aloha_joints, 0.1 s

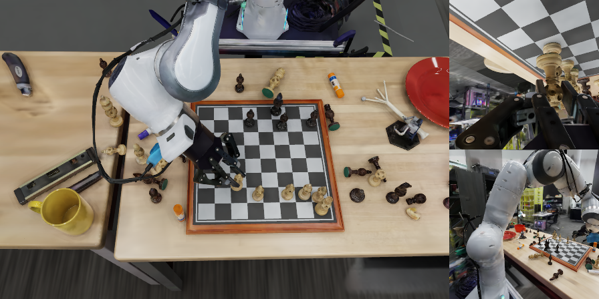R joints -31 24 7 -105 54 118 -114, 651 -122 108, 35 65 -68, -86 52 5, 21. Camera 947 -159 844, -45 1 -89, 2 100 1
[-0.549, 0.422, 0.129, -1.830, 0.947, 2.060, -1.995, 0.25]

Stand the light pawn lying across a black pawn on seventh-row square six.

[-0.560, 0.440, 0.141, -1.805, 0.980, 2.035, -2.008, 0.00]
